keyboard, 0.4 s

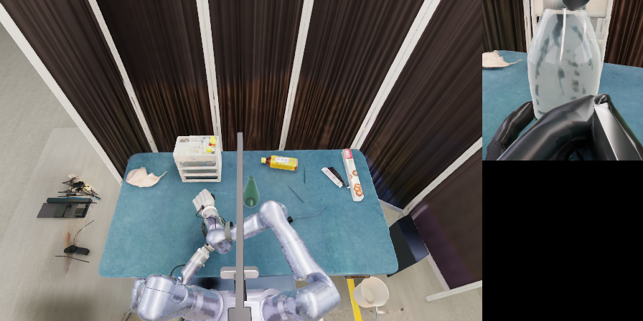R -156 1104 510, 0 100 0, -64 0 77, 28, tips -18 92 115, -35 117 141, -30 78 86, -50 76 81, -58 75 62. L -152 1195 501, -32 14 94, 95 -3 32, 57, tips 11 83 124, 25 132 144, 26 79 86, 39 79 72, 57 73 66. Camera 1310, -1 82 57, 100 1 0

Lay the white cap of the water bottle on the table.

R> s1 q23 x28 L> r1 e3 x45
